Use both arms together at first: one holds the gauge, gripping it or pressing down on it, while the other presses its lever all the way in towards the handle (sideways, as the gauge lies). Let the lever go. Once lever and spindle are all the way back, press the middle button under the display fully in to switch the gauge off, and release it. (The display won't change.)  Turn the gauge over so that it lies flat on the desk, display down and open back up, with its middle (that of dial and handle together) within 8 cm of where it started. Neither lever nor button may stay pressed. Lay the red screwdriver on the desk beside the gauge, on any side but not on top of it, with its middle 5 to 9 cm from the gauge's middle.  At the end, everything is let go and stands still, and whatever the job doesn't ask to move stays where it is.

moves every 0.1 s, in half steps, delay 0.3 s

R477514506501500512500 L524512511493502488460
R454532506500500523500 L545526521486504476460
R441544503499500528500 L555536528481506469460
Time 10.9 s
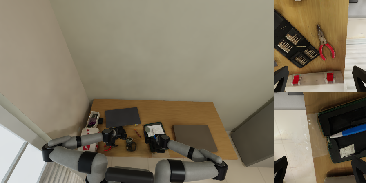C548 R549763341500600498509502600089e600676285 L461760352499600504490504401089e401675304

R440548499498500530500 L556540519478506469460
R440546504499500531500e495530517 L559538520478506469461e518542532
R442544505499502528500e494528518 L560536521478506469477e520546532
R444540506499502528500 L558532525481506469500
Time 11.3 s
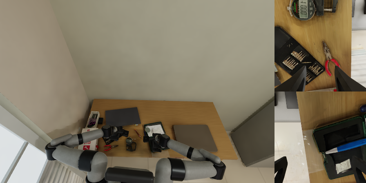C548 R540768345483598502508499600089e600681287 L471765358518598494486497401023e402681308

R436534512502500529500 L561530523481506469500
R440544501499500528500 L562536517478506469500
R439544500498500530500 L562534520480506468500
R444538503499500528500 L560532521481506469500
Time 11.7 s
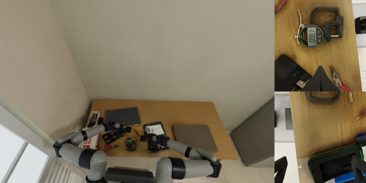C548 R529775349464593506509497600089e599688290 L482771364538591481480488403000e406691314

R452532500500500526500 L555530515481506472500
R464524493498500520500 L543520509487504480500
R469520494496502508500 L533518507489502483500
R472516497 L528516506489502483500
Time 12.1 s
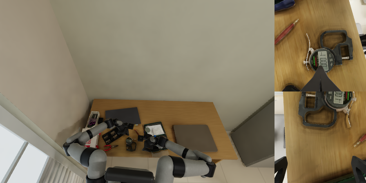C548 R518781351447584507508497600089e598697291 L493778370554578468473480406000e413703319

R469514496 L523518507489502483500
R481516495 L521516501490504487500
R485514494 L514514502495502494500
R487512493 L508510501
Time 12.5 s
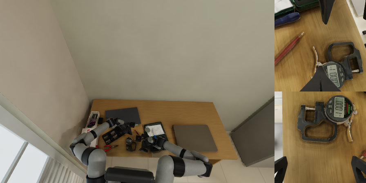C548 R512783352443582507509498600089e596702293 L498781372561570463470477407000e418711321

R485512491 L503510500
R490514490 L501512502
R490514490 L503512500
R491512492 L503512500
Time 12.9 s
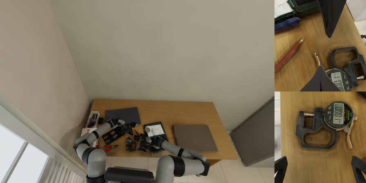C548 R510784352443582507509498600089e595704294 L500783372562568461468476408000e421714322

R490512490 L503512500
R494512489 L501508502
R497512490
R500510490
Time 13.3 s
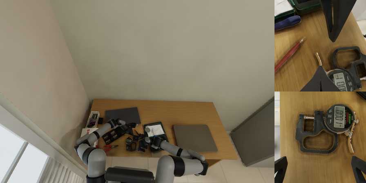C548 R508784352443582507509498600089e594706295 L501785372562568461468476408000e422715322

R501510492
R501510492
R500510490
R499506493
R499502496
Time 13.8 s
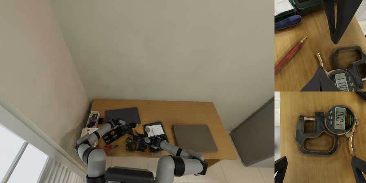C548 R508785352443582507509498600089e594706295 L501785372563567461468476408000e422715322

hold
hold
R498518497500508500500 L510508500499502498500
R495536494500516500500 L518514501500506500500
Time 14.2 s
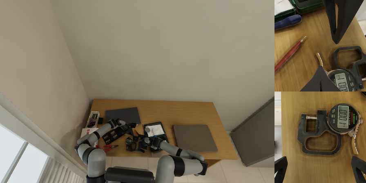C548 R508786351443582506509499600089e593707295 L501785372563567461468476408000e423716322

R491546489498510501500 L524518499500508500500
R491542489 L528516496499508498500
R486528498 L520516497499506498500
R478520502 L517516499500506500500
R472512504 L513514500
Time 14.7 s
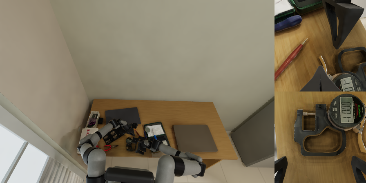C548 R507794350444583510516499599089e592712294 L504789372561567458464476410000e427718323

R470508504 L511512501
R472502504 L506514501
R475502504 L502516499
R485504504 L500516497
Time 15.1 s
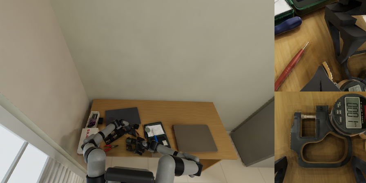C548 R502797351444582510516499599089e589716296 L507792372560567456462476411000e431720325

R490502503 L502514499
R494502502500500500460 L503508500
R498502501500500500460
R500502500498500501460
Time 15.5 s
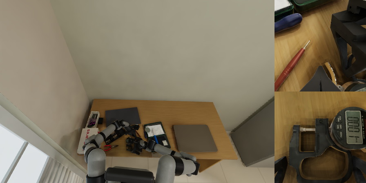C548 R499797352443582510516499599089e587718297 L507795372560567456462476411000e432721325

R502502499498500501460
R502502499500500500460
R503502498 L497500490
R503502500 L494500479
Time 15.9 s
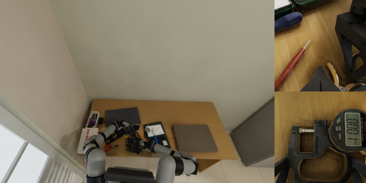C548 R498797352443582510516499599082e587718297 L507795372560567456462476411000e433721324

L492502473
L491506476
L492504481
L494504487
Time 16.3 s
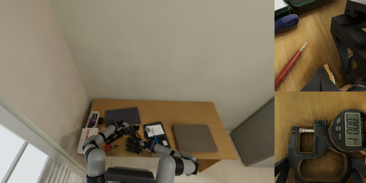C548 R498797352443582510516499599082e587718297 L507795370560567456461476411000e431721324

L496504485
L495506484
L495506481
L495506481
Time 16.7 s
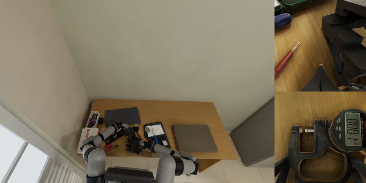C548 R498797352443582510516499599082e587718297 L506795368560567456461477411000e429721322

L495506481
L495506481
L496506482
L498506484
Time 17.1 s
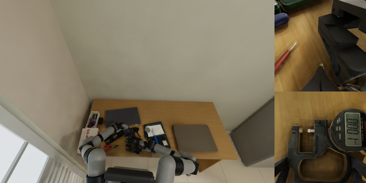C548 R498797352443581510515499599082e586718297 L506795367560568458462478410000e427721322

L499506486
L499506486
L499506486
L499506486
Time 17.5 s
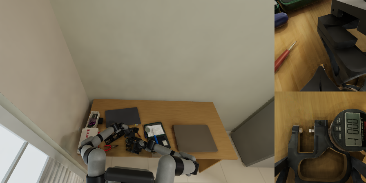C548 R498797352443581510515499599082e586718297 L506795366560568458462478410000e427721321

L499506488
L500506490
L500506490
R501496502 L502504503
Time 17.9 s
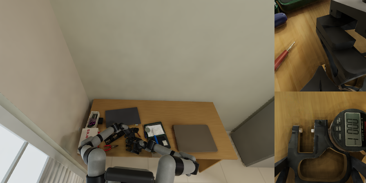C548 R498797352443581510515499599082e586718297 L506795366560568458462478410000e427721321

R501494502 L505504519
R501494502 L503490526
R501494502 L499478531
R501494502 L483456521
R501494502 L471442512
R500496500 L455454492
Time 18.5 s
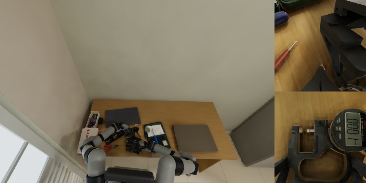C548 R498797352443581510515499599082e586718297 L506795367559567455461474411000e427720322

L449476484
L455490479
L475494494
L483492498
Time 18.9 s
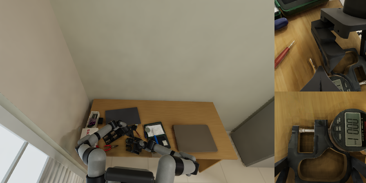C548 R498797351443582510516499599082e587718297 L499787365559566454460475412000e421716321

L486490496
L482490494
L483492498
L487492500
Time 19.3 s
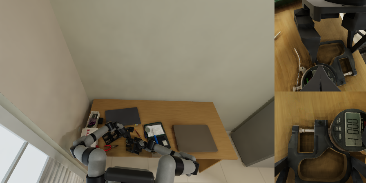C548 R498797351443582510516499599082e587718297 L495786362559567455461474412000e416713318

L492492503
L494492502
L494492502
L494492502
